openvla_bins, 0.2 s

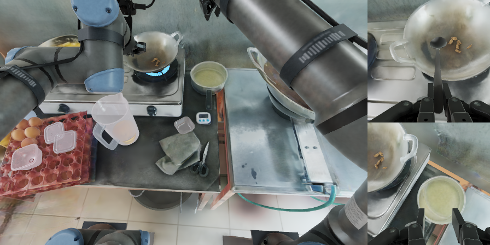R 100 -379 618, -12 15 98, 88 -43 17, 35. L -190 -246 621, -9 -11 99, 99 4 10, 13. Camera 738, -2 -52 -85

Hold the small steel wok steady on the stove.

128 128 128 128 128 128 103 137 138 170 141 128 122 0
